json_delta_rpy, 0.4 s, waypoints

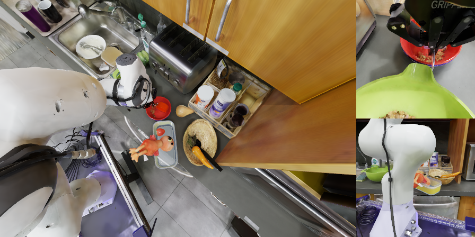R 427 222 59, 5 -11 -99, -89 -46 0, 3. Camera 365 -107 806, 17 23 -96, 83 -56 1

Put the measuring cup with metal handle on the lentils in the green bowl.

{"arm": {"position": {"x": -8.4, "y": 14.8, "z": 105.6}, "rotation": {"roll": -1.5, "pitch": -1.3, "yaw": 14.7}, "grip": 0.00}}
